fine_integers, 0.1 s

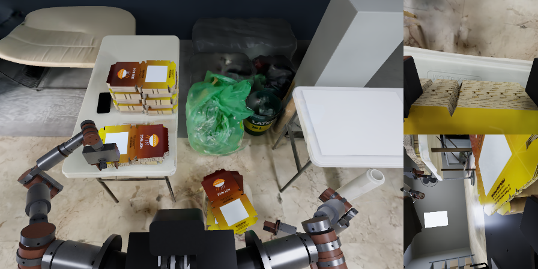R 188 -427 -175, 38 91 -17, -7 -16 -99, 72. L 437 394 80, -18 -3 -98, -12 99 -1, 72. Camera -89 -33 1169, 55 -4 -84, -3 -100 2
18777,-42695,-17536,-17167,3489,-2860,7170,43748,39353,8019,1782,-29549,313,7200

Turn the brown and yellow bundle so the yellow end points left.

18761,-42706,-17531,-17168,3487,-2857,7200,44740,40415,8048,1163,-29579,128,7200
